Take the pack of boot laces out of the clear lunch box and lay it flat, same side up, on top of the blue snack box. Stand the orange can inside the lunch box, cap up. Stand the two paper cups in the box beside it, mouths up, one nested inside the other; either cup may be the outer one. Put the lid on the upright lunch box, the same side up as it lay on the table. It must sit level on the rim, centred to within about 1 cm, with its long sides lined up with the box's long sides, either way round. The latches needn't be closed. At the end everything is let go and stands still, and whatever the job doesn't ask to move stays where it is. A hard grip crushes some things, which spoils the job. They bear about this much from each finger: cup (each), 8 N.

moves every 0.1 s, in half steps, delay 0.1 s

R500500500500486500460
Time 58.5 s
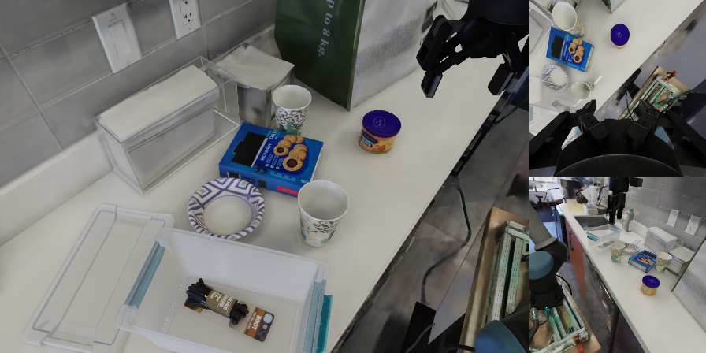C550 R570581347500600501600500506085

R500500500500472500460
R500500500500474500461
R500500500500490500477
R500500500500500500492
hold
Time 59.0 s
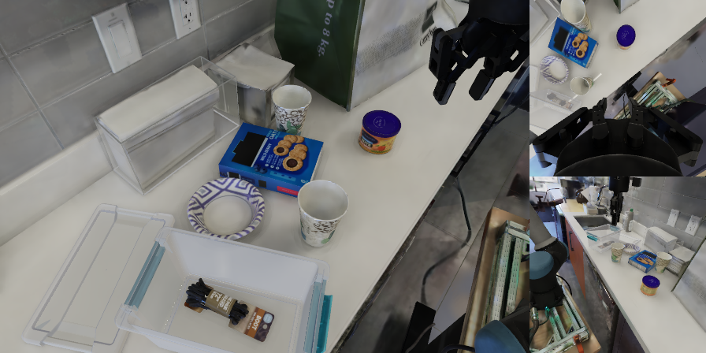C550 R569581347500600501598500518044

hold
R494502501500498500500
R473508502500490497500
R441518504501476496500
R406530503502464491500
R377540495502454491500
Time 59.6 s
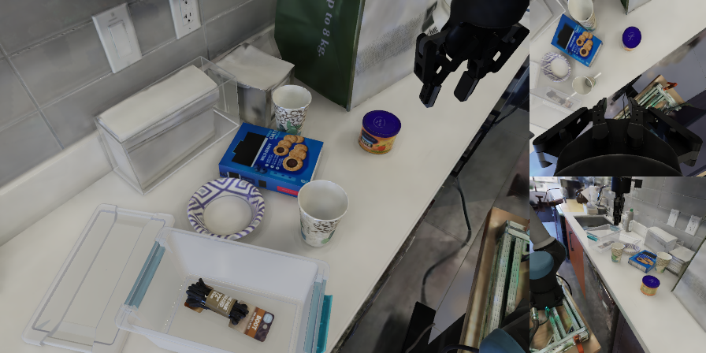C550 R563583348501600501596498527044

R351552476503448490500
R329564452506442489500
R316576424507440488500
R312584395507438488500
R321588372509440489500
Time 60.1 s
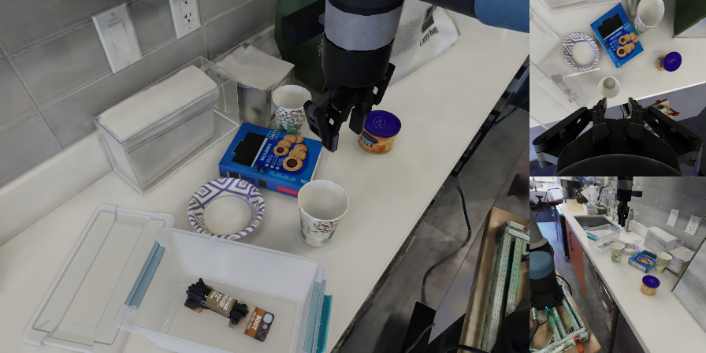C550 R527596338508599508576489564044

R340590354509444492500
R366586351508450493500
R397578360507458495500
R427562386507466495500
R457540425505480497500
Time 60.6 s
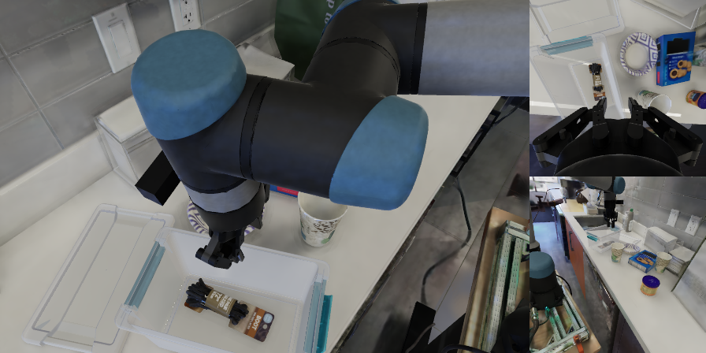C550 R495614307508598517544481588044

R480520467501490498500
R496506492
hold
hold
hold
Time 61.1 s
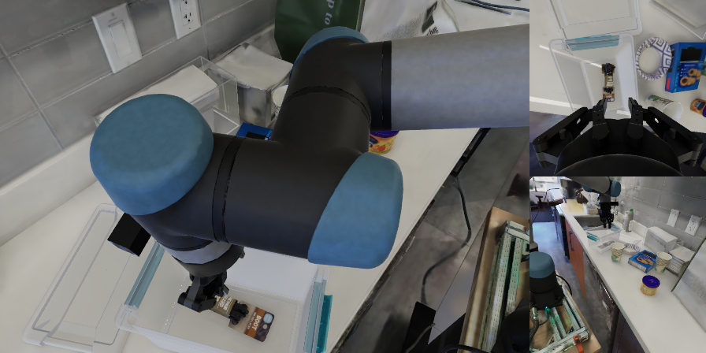C550 R491618300508598519538480590044

R492530501501502498500
R472596506501504498500
R458654508500506500500
R467648507
R485582503
R499526502
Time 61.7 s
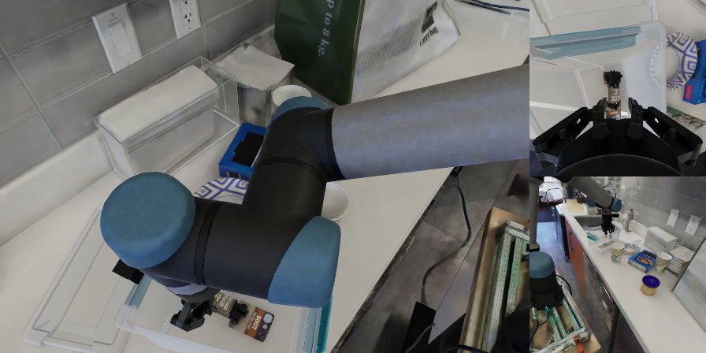C550 R484640301508598519540480589044

R503504500
R503504500
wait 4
R500512500
R500522500
R500526500
R500524500
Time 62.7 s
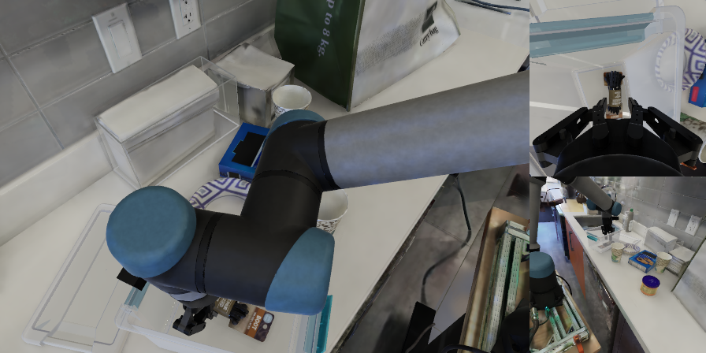C550 R485644301508598519540480589044

R500522500
R499520502
R499518502
R499512502
R500512500
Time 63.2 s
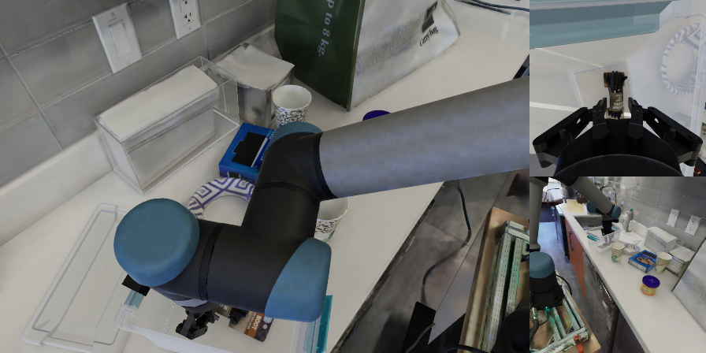C550 R485649301508598519540480589044

R498510499
R498508499
R498506499
R500504500
R500502500500502500460
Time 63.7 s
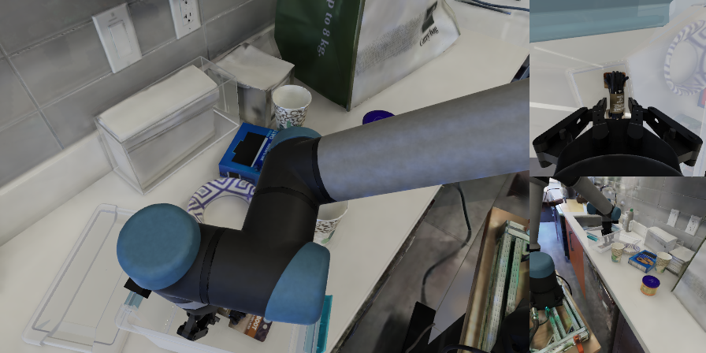C550 R485650301508598519540480589044

R498500499500502500460
R498498499500500500460
R497496500500500500473
R498484499500500500477
R498472499500500500477
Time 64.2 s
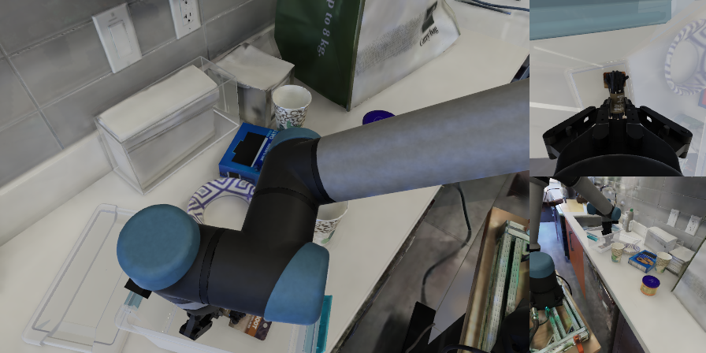C550 R485650301509598518541479589023

R498468499502500501477
R497478500
R497488500
R497492500
R497492500
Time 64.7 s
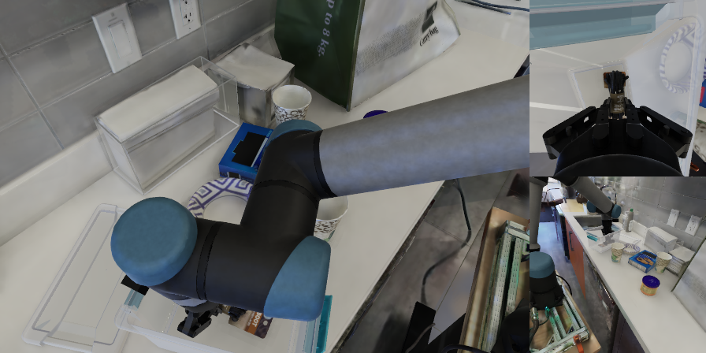C550 R485647301509598519541479589023

R498494499
R500496500
hold
hold
hold
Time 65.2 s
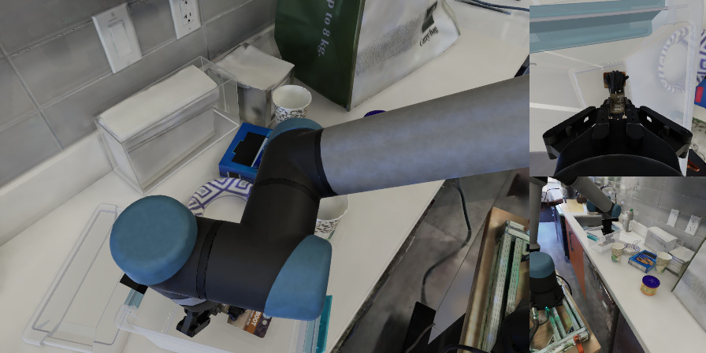C550 R485646301509598519541479589023

hold
R500478497
R500424490
R509352479
R525298469
R544280463
R554304464
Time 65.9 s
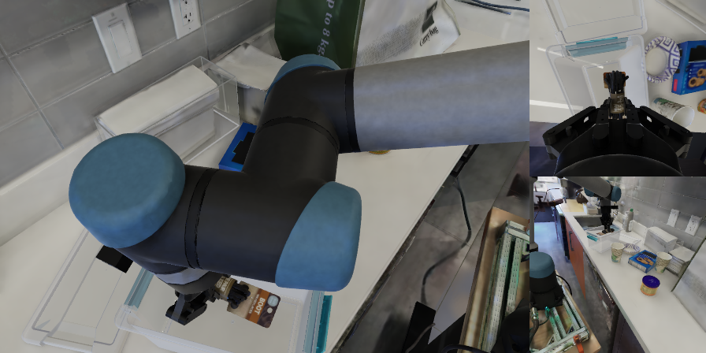C550 R487619298509598519541479589023

R544366473
R521438486
R504486495
hold
hold
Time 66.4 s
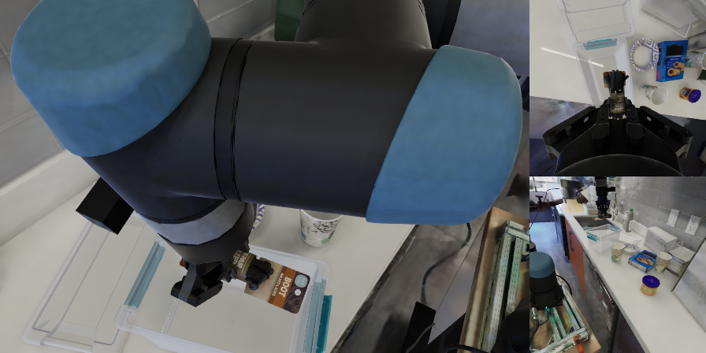C550 R494597294509598519541479589023

hold
R498506506
R491518531496496499490
R482534568494494498490
R475554605491490498490
R476568637493490499490
R482580662491486498490
R493588680490486500490
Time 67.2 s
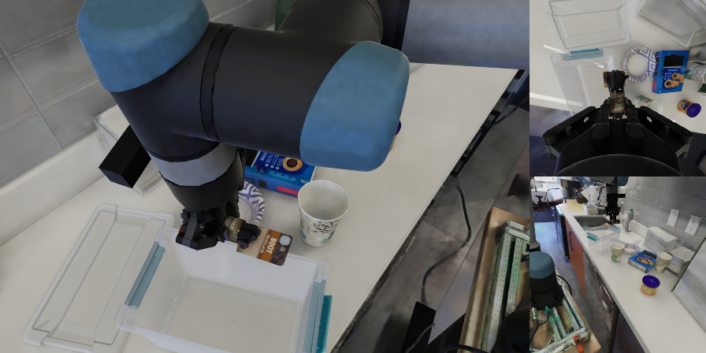C550 R490606314507599515535483592023

R507594691490484500490
R522596695490484503490
R537592689493482502490
R548588678495484503490
R555580656496486502490
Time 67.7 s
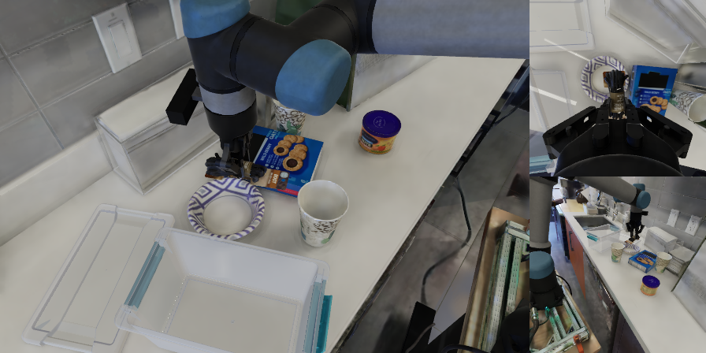C550 R493625356504599510523489597023

R555570630496488502490
R546554597496490502490
R531536560497494500490
R515520527
R505512507
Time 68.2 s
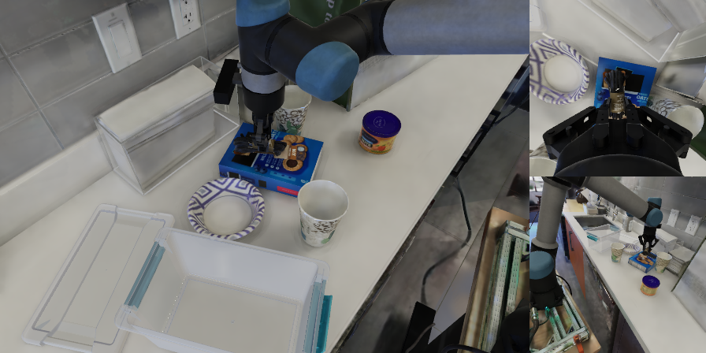C550 R503636380501600509516491598023

R502508501
R502508501
R502508501
R502506501
hold
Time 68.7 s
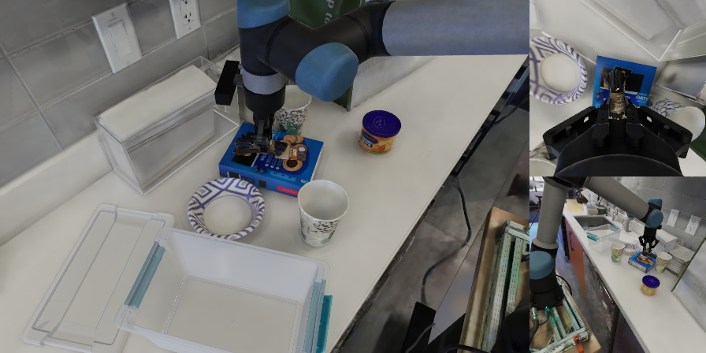C550 R503637381502600508516492598023

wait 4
R500510500
R500520500
R500524500
R500518500
R500514500
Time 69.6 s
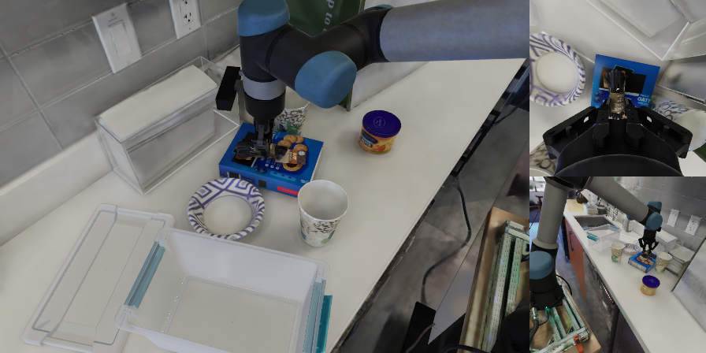C550 R503640381502600508516492598023

R500508500500500500540
R501502498500500500540
R501486498500500500540
R500474500500500500540
R500464500502500501538
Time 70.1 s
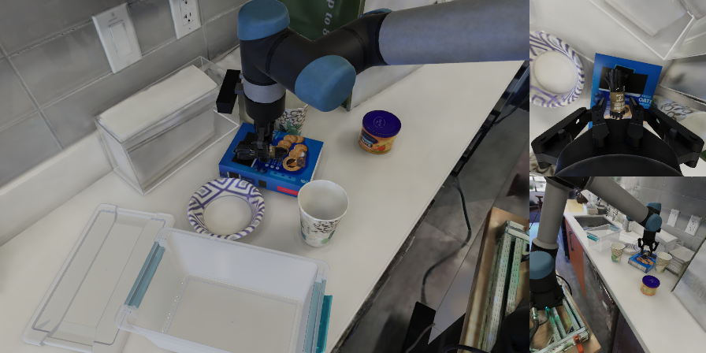C550 R503641381502600508516492598053

R499462502502500501526
R500460500502500501513
R499460502
R500470500
R499482502
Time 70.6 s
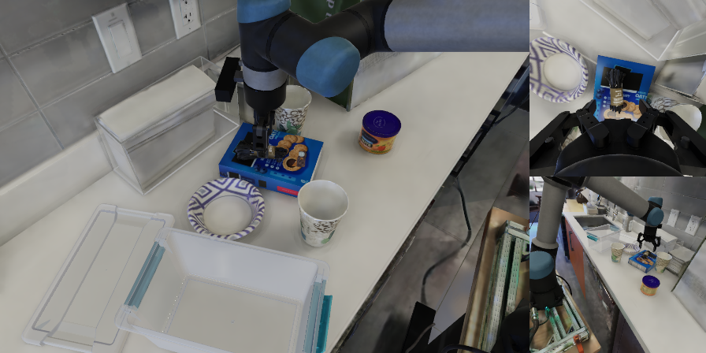C550 R503635381502600508516492598085

R499490502
R499490502
R499490502
R499490502
R500494500
R500496500
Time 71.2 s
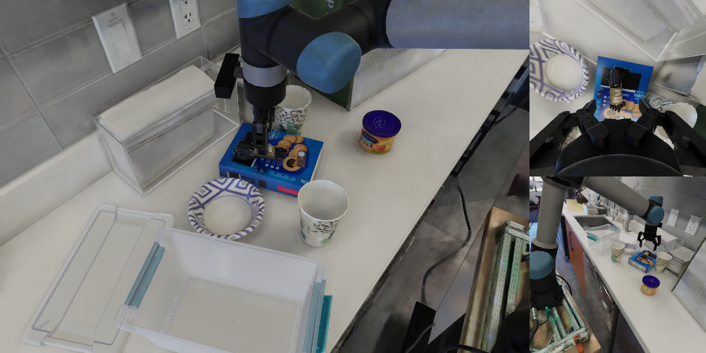C550 R503633381502600508516492598085

hold
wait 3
R522488502499504502500
R575464505497510500500
R638438502496518502500
R674428492496522502500
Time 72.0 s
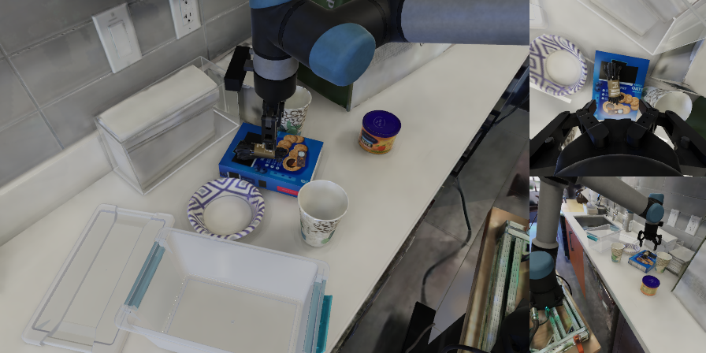C550 R511629381501600507520492598085

R667438479496522502500
R617462478497516500500
R555486485497508500500
R514500496
hold
